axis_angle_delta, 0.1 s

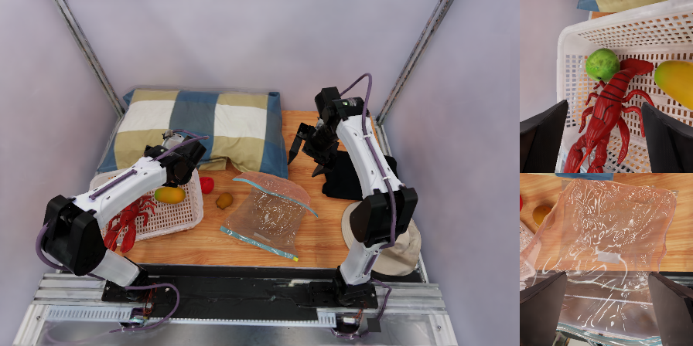R 323 -173 233, 16 26 -95, -29 -91 -30, 80. L 297 292 189, 51 66 -55, 22 -72 -66, 70. Camera -149 -38 919, 54 -1 -84, 2 -100 2

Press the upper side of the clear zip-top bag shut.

right position: 0.4 2.9 -0.2; rotation: -0.95 0.29 0.09 6.0; gripper: 7.9
left position: -1.0 -2.5 0.4; rotation: 0.32 0.55 -0.77 7.1; gripper: 6.6
